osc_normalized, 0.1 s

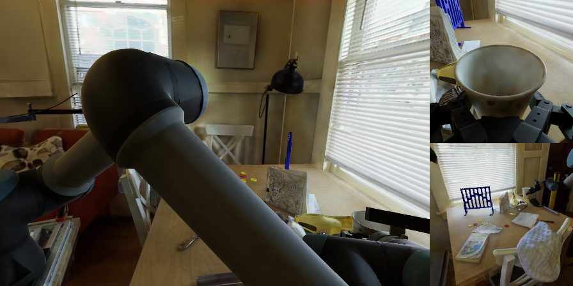R 803 -268 99, 66 62 -42, 68 -73 0, 74. Camera 277 -524 443, 38 89 -23, 92 -39 2

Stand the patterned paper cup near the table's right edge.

[0.003, -0.002, -0.036, 0.000, 0.000, 0.000, -0.74]
